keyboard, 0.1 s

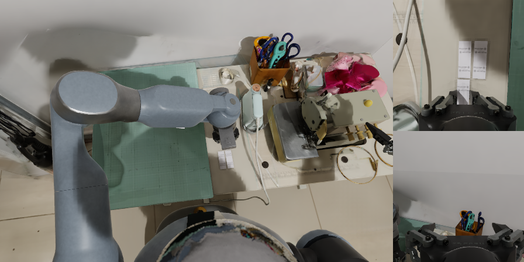R 443 510 234, -47 26 84, 88 2 48, 103. L 119 880 273, 16 99 -2, -98 16 -13, 23. Camera 893, 0 94 35, 100 0 0

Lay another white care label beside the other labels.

L> z6
